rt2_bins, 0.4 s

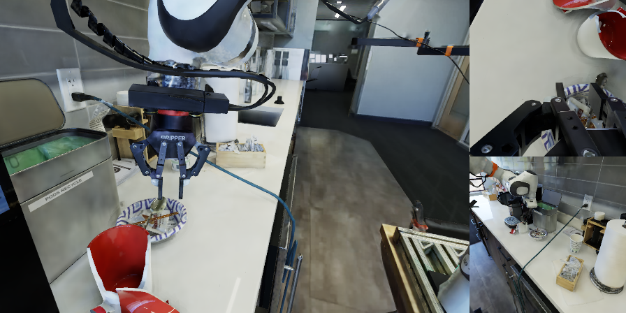R 595 143 144, -7 26 -96, 84 53 8, 32. Camera 370 468 387, 28 -87 -40, -94 -33 5

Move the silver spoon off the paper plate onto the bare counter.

0 153 123 115 126 132 105 164
